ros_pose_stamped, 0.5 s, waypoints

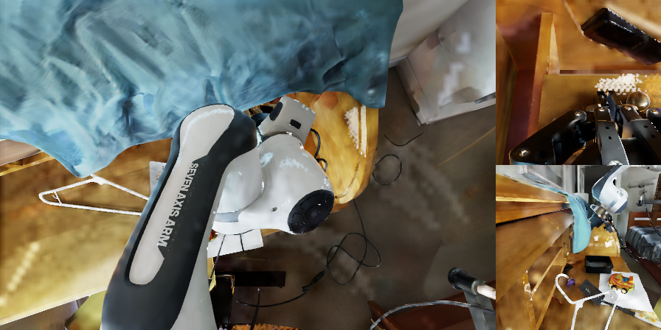R 736 -124 202, 64 23 -73, -33 94 1, 0. Camera 544 -123 773, 10 0 -99, 0 -100 0
pose: {position: {x: 0.7356, y: -0.1242, z: 0.2023}, orientation: {x: -0.154, y: 0.919, z: 0.064, w: 0.359}}
gripper: {position: 0.0000}

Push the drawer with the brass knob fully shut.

pose: {position: {x: 0.7494, y: -0.1280, z: 0.1965}, orientation: {x: -0.143, y: 0.921, z: 0.056, w: 0.357}}
